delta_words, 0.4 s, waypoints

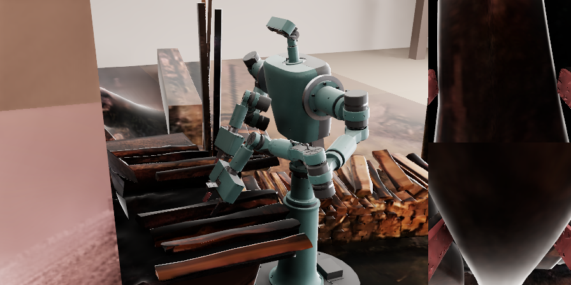R 16 710 1670, -35 91 -21, 33 -9 -94, 57. L -14 784 1514, -52 86 -3, -34 -18 92, 75. Camera 823, 0 34 94, 100 0 0

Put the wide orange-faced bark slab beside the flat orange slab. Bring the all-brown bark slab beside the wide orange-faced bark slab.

R right 6 down 32 near 14 tipaway 1 close 41 L left 2 down 11 tipaway 0 close 41
